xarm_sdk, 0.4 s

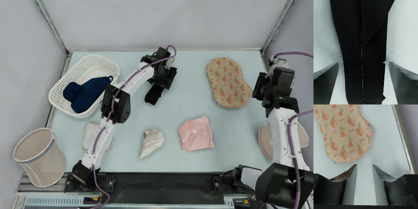R 332 -391 217, 78 -19 -60, -24 -97 0, 28. L 499 19 25, 38 -18 -91, -45 -89 -1, 87. Camera -174 1 963, 51 3 -86, 2 -100 -2
right.set_servo_cartesian([331.8, -391.0, 217.4, -180.0, -53.3, -14.0])
right.set_gripper_position(273)
left.set_servo_cartesian([499.4, 19.5, 24.9, -179.3, -24.8, -27.2])
left.set_gripper_position(845)

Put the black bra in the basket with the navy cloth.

right.set_servo_cartesian([331.6, -391.0, 217.2, -180.1, -53.3, -14.0])
right.set_gripper_position(270)
left.set_servo_cartesian([498.8, 19.6, 9.6, -179.3, -25.0, -27.1])
left.set_gripper_position(850)
